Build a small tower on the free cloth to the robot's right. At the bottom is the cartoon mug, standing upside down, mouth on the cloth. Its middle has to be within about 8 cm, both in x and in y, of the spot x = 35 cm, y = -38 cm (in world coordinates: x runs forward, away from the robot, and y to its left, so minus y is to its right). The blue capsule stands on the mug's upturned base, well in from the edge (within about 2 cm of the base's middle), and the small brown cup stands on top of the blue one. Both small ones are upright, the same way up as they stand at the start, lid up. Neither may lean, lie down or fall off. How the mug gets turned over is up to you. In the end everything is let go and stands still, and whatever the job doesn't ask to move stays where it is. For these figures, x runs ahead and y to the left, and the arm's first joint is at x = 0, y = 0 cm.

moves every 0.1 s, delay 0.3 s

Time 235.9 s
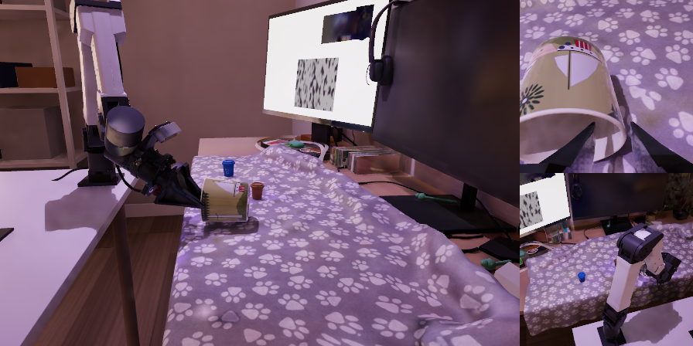C516 R473555408584553488485500401028

R500485509506501523513
R505488510506502524518
R509491511506502524513
R513496511506502523518
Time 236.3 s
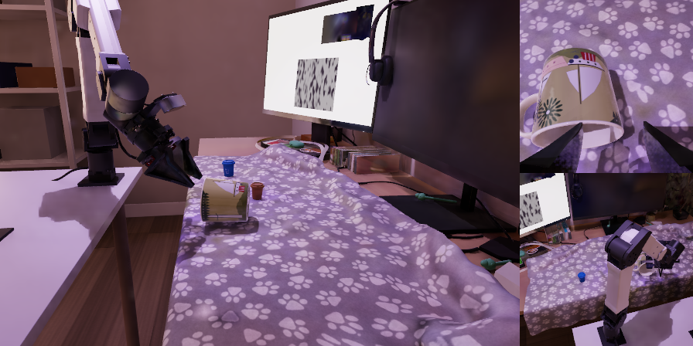C516 R471545408571570489485500401049

R514500510507503523513
R516503509506504523517
R516506509506504523511
R515508508506503523508
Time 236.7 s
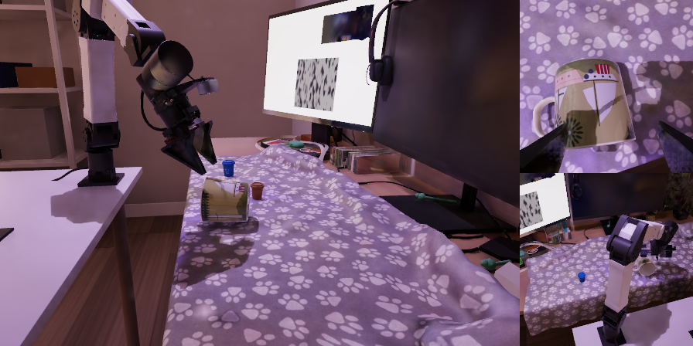C516 R478540411549587493485500401072

R512509507505503522500
R505508506504503516500
R503507504503503514500
R504506502503502512500
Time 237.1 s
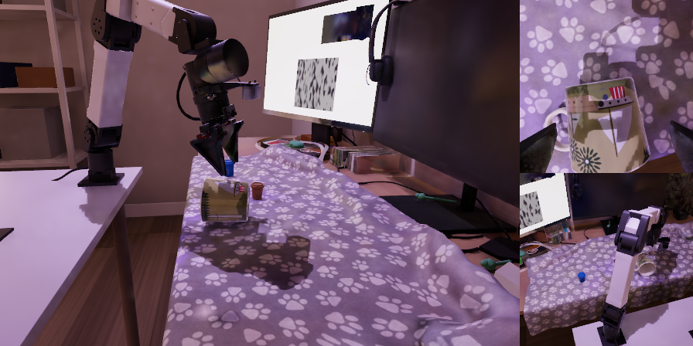C516 R487541413524597497484501401086

R503507503503502511500
R501506504503502510500
R501505502502502509500
R500506502502501509500
